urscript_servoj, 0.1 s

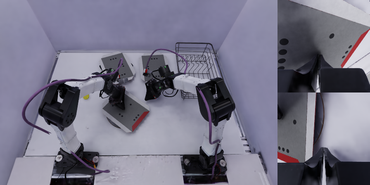R joints 26 115 73 -19 -40 -12, 336 -25 41, 5 73 -68, 77 -46 -44, 0. L joints -23 105 65 -37 26 -15, 273 104 42, 2 -48 -88, -20 -86 47, 0. Camera -129 14 855, 52 1 -85, 3 -100 1
servoj([0.4459, 2.0106, 1.2718, -0.3265, -0.6903, -0.2133]) # right
rq_move(255) # right
servoj([-0.4072, 1.8249, 1.1297, -0.6448, 0.4563, -0.2564]) # left
rq_move(255) # left

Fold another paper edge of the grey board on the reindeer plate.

servoj([0.4482, 2.0487, 1.2650, -0.3066, -0.7237, -0.2123]) # right
servoj([-0.4102, 1.8555, 1.0961, -0.6509, 0.3809, -0.2293]) # left
